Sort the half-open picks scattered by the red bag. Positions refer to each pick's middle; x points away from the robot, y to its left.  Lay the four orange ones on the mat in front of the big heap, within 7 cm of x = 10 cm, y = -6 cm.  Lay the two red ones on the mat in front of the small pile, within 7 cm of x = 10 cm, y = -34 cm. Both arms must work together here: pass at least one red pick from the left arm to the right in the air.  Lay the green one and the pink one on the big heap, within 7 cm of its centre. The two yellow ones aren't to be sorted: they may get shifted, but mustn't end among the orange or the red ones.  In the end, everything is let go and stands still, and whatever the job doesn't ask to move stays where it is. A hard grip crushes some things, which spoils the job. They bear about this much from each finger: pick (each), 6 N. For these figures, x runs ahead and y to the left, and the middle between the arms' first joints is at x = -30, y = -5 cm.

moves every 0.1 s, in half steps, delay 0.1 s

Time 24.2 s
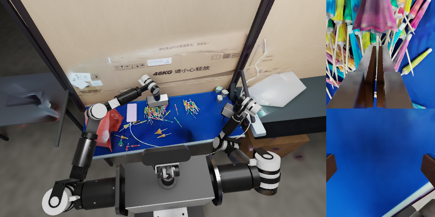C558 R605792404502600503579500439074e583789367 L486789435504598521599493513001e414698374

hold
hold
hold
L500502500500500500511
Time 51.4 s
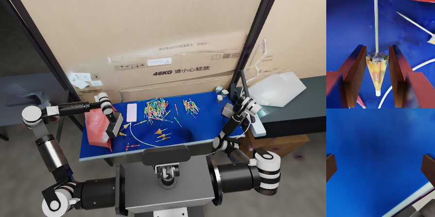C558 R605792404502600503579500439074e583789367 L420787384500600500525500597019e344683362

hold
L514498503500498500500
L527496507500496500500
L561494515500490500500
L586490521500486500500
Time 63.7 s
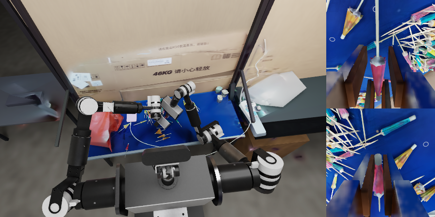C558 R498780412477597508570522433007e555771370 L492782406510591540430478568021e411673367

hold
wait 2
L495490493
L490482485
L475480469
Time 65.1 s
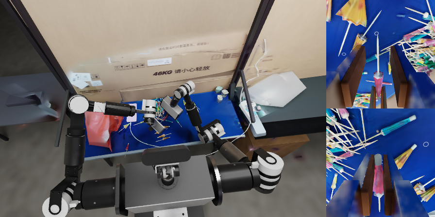C558 R498780412477597508570523433007e558771372 L484778396510591540430478568021e404667365

hold
hold
hold
hold
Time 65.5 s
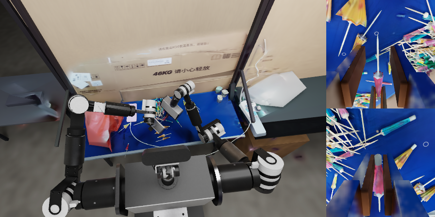C558 R498780412477597508570522433007e559770373 L484778396510591540430478568021e402667365

R514498503498490500500 L485502490
R527498507498480498500 L472504481
R551494513497454492500 L440508461494492499500
R571492516495428487500 L412512442490484501500
R573492518495420487500 L399514433478468500513
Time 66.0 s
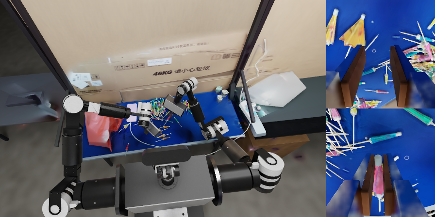C558 R509779414481598497591516462007e565767379 L471780388508593537426481564021e394665364

R567494515495418487500 L393516430466452498513
R565494509496418485500 L393518428462446498500
R566496505494420485500e520472524 L393516426460442498500
R568500501494418485500e505488507 L399514431464448498500
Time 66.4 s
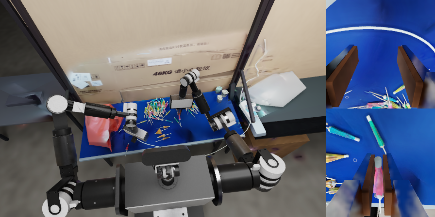C558 R521778416495599487598507517006e574761387 L451783374499599515408494538034e379666364

R569500495493418487500 L404516435470458497500
R584506485495434489500 L432512455480474498500
R597512474497448492500 L461506474490486499500
R600530466498472496500 L481502488496494500500
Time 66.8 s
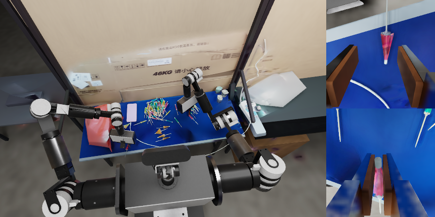C558 R541779412514598485571501570006e581764388 L433786361500600495401500512034e360671363

R599544462 L494500497e487520505
R567566473 Le491522507
R538582486
R517564492e518548468
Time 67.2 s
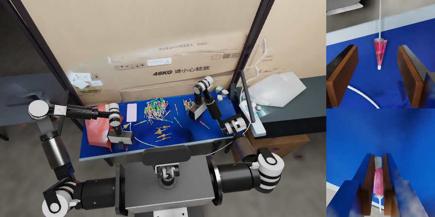C558 R555790407515598485569500572006e593774385 L432786361500600494401500511034e357674363

R504540496e502530478
R498526498
R500520500 Le493520507
R502512500 Le493520507
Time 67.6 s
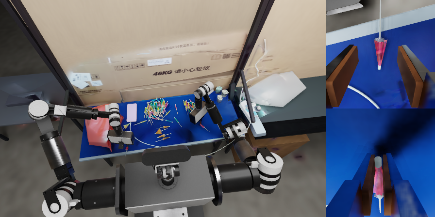C558 R556799407515598485569500572006e595781380 L432786361500600494401500511034e357674363

hold
hold
hold
hold
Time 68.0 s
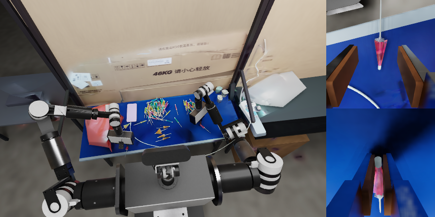C558 R557800407515598485569501572006e596781380 L432786361500600494401500511034e356675364

hold
hold
hold
hold
R500500500500500500511 L500506500500500500491
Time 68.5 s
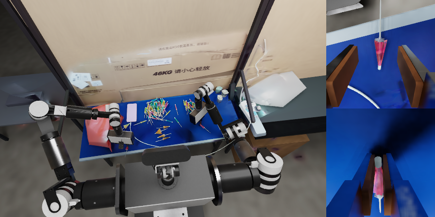C558 R557800406515598485569501572006e596781380 L432786361500600494401500511034e356676364

R500500500500500500511 L500512498500502500491
L498528498500506500500
L496540498500510500500
R500486500 L496544498500506500500
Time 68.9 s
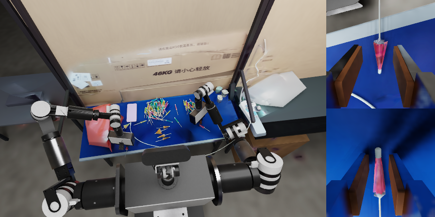C558 R557800406515598485569501572017e596781380 L432790361500600495401501514026e356679365

R500472500 L498546498e504542519
R498448500 L500536498e500540516
R498428500 L500524498
R498442502 L500516498
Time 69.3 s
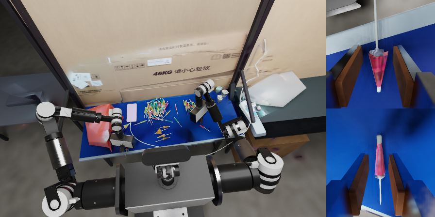C558 R557791406515598485569501572017e594777383 L432798361500600495401501516026e357685368

R498464502 L500512498
R500482502 L500506500500500500489
R500494502 L500502500500500500489e498512502
L500500500500500500495e498510502
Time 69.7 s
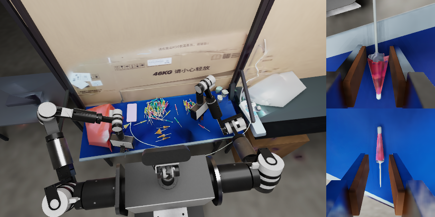C558 R557785407515598485569500572017e592773386 L432800361500600495401500516017e357687369

hold
hold
hold
L500488500
L500476500
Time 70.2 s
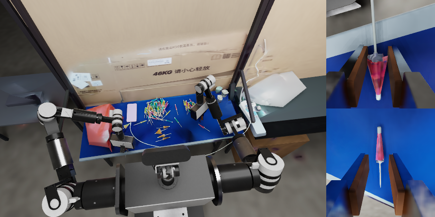C558 R557785407515598485569500572017e592773386 L432800361500600495401501516017e357687368

L500452500
L500434500
L500448502e487484489
L500466502e488498495
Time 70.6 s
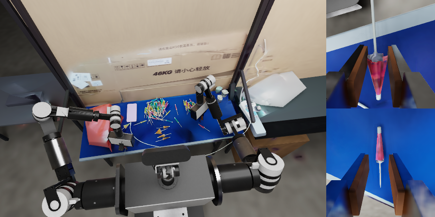C558 R557785407515598485569500572017e592773386 L431790361499600494401500516017e355682366

L502484500
hold
hold
hold
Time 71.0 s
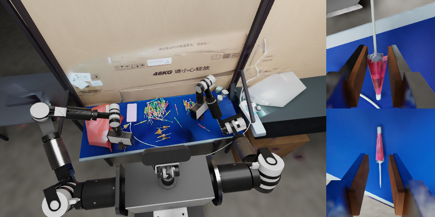C558 R557785407515598485569500572017e591772386 L432787361500600495401501515017e355681366

R487498505500500500505 L513496509502504500500
R475494509500500500505 L526490521504506500500
R445486522 L556482542512516501500
R420478534 L582474561518524502500
R406474532502524504500 L595478571524532501500
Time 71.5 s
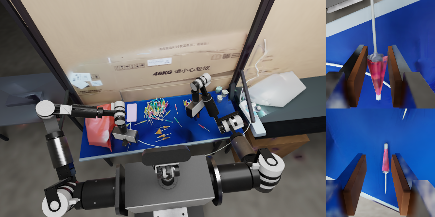C558 R545782411515598485569501572021e583767387 L443783370499600503404498527017e365679368

R399474527503548506500 L601486575530540499500
R410476514505566511500 L603494575532542501500
R423480506507580513500 L605498576532542501500
R430484500504582515500e434510459 L605502576528540501500
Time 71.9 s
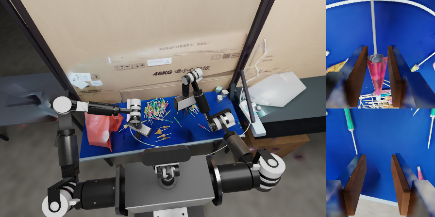C558 R526777416500599486596504529021e569762384 L465781387503596526417488554017e385676370

R432484495504580515500e434514455 L603504575526536501500
R433486489506582515500 L597506571520526500500
R433486485506582515500 L591508566514516501500
R430486478504578515500 L566506545506508501500
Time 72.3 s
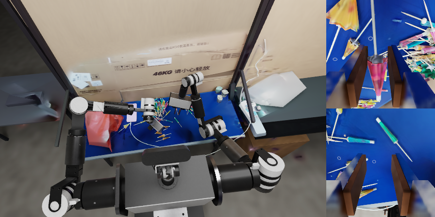C558 R514774415484599495595514474021e557764376 L484781401509592539428479566016e399679371

R426484476505576513500 L540504524
R444488480503550508500 L519502512
R463492486502524504500 L504502502
R482496496502512502500
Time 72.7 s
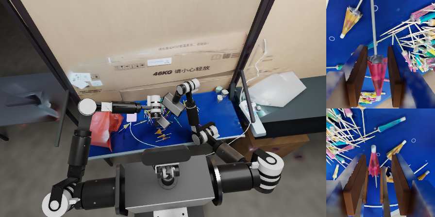C558 R500771410477597507571522433021e548766367 L492782406510591540430478568016e407682371

hold
hold
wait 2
R500510502
R500520504
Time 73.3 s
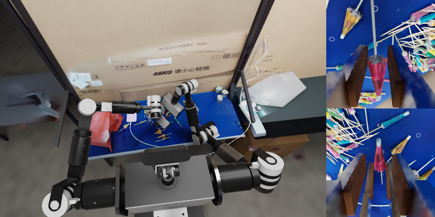C558 R499771410476597508570523432021e548767367 L492782406510591540430478568016e407682371

R497534506
R495544508e528526505
R496534504e531520513
R500522504
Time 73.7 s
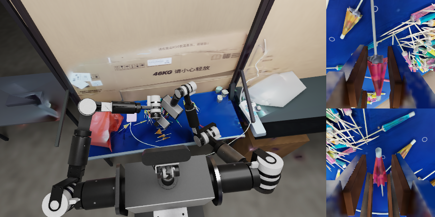C558 R498779412476597508570523432021e551770367 L492782406510591540430478568016e407682371

R500510502500500500487
R500504500500500500487
R500500500500500500495e518498516
Re522498520
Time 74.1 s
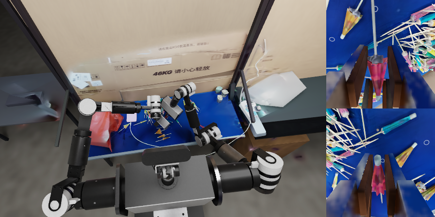C558 R498780411476597508570523432009e553772367 L492782406510591540430478568016e407682371

hold
hold
hold
hold
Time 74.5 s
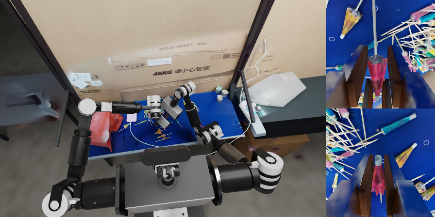C558 R498780412476597508570523432009e555771369 L492782406510591540430478568016e407682371

hold
hold
hold
hold
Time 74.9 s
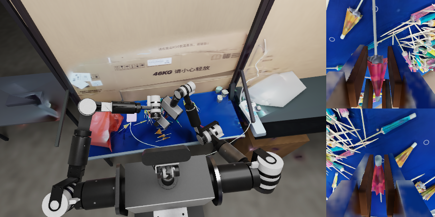C558 R498780412476597508570523432009e555771369 L492782406510591540430478568016e407682371

L500500500500500500510
L500500500500500500510
hold
hold
